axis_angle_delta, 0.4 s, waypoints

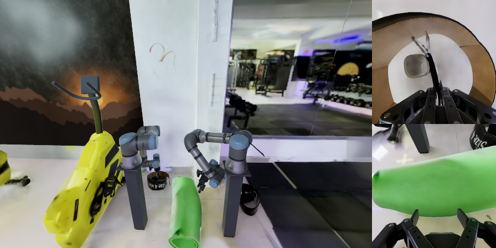R 182 -125 268, -20 45 -87, 98 8 -18, 88. L 529 373 85, -6 -1 -100, 99 10 -6, 9. Camera -870 -110 1289, 94 8 -33, 8 -100 -1

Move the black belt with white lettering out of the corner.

right position: 0.0 0.0 0.0
left position: -10.1 5.2 -0.9; rotation: 0.50 0.86 0.00 0.1; gripper: 0.0
